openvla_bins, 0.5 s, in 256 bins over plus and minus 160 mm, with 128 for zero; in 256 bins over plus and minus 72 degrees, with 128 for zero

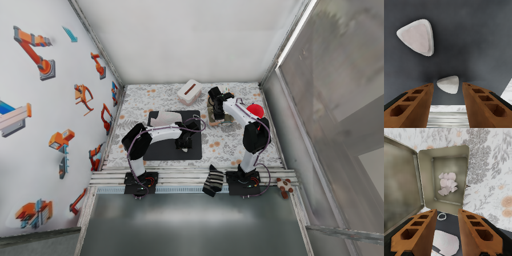R 170 -90 981, 11 17 98, 10 98 -18, 34. L -50 128 992, 2 48 88, 100 -2 -1, 48. Camera 954, -2 -48 -88

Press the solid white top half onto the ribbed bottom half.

128 128 128 128 128 128 87 128 128 128 128 128 128 127
